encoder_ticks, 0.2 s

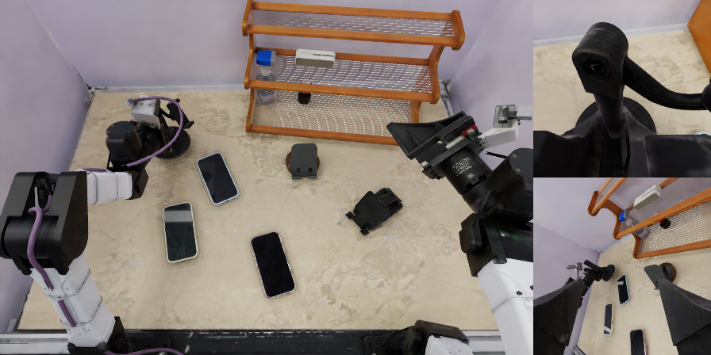R joints -11 57 43 10 -31 48, 349 -259 308, 94 34 -8, 16 -61 -78, 92. L joints -1 118 59 44 10 2, 545 266 80, 94 -19 -27, -19 -98 2, 16. Camera -2 -17 802, 48 2 -88, 0 -100 -2
1920,2696,2532,2160,1694,2600,92,2040,3393,2716,2553,2162,2067,16

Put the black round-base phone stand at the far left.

1850,2755,2579,2149,1487,2652,92,2110,3476,2860,2563,2099,2054,0
